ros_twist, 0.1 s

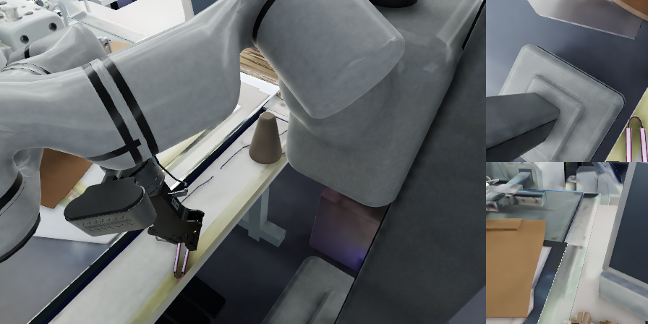R 425 -322 138, 78 22 -59, 25 -97 -3, 62. L 135 258 35, -32 -15 -93, 82 46 -36, 0. Camera -112 478 554, 39 -58 -72, -83 -56 0

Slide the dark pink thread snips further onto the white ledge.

right_twist: {linear: {x: 0.000, y: 0.000, z: 0.000}, angular: {x: 0.00, y: 0.00, z: 0.00}}
right_gripper: {position: 0.062}
left_twist: {linear: {x: -0.002, y: -0.010, z: -0.056}, angular: {x: 0.07, y: -0.13, z: 0.08}}
left_gripper: {position: 0.000}
